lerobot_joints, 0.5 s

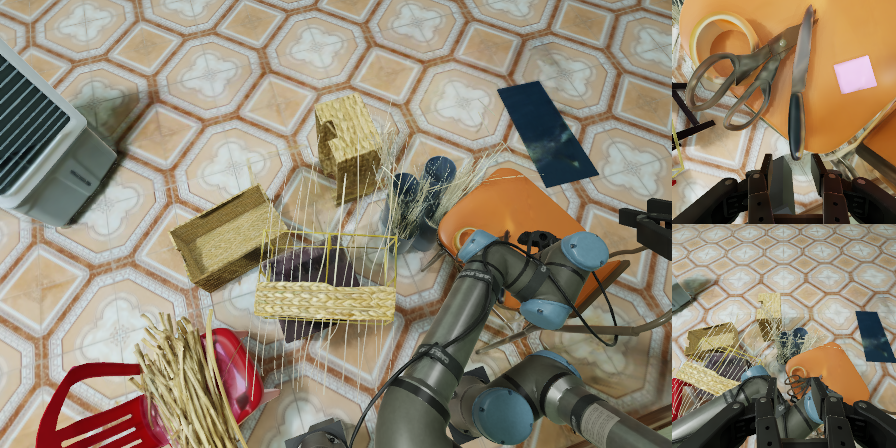R joints -79 -60 -66 -109 85 9, 279 -332 1067, 60 0 -80, -1 -100 0, 40. L joints -145 -117 -79 -76 90 -28, 263 -402 543, -1 0 -100, -47 -88 1, 44. Camera 241 98 1487, 33 -11 -94, -32 -95 0
{"right_j1.pos": -79.1, "right_j2.pos": -60.1, "right_j3.pos": -65.6, "right_j4.pos": -109.0, "right_j5.pos": 84.5, "right_j6.pos": 8.8, "right_grip.pos": 46, "left_j1.pos": -145.2, "left_j2.pos": -116.9, "left_j3.pos": -79.1, "left_j4.pos": -75.8, "left_j5.pos": 89.6, "left_j6.pos": -27.6, "left_grip.pos": 50}

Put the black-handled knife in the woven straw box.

{"right_j1.pos": -79.1, "right_j2.pos": -60.1, "right_j3.pos": -65.6, "right_j4.pos": -109.0, "right_j5.pos": 84.5, "right_j6.pos": 8.8, "right_grip.pos": 46, "left_j1.pos": -146.2, "left_j2.pos": -118.7, "left_j3.pos": -79.1, "left_j4.pos": -73.6, "left_j5.pos": 90.1, "left_j6.pos": -27.3, "left_grip.pos": 50}
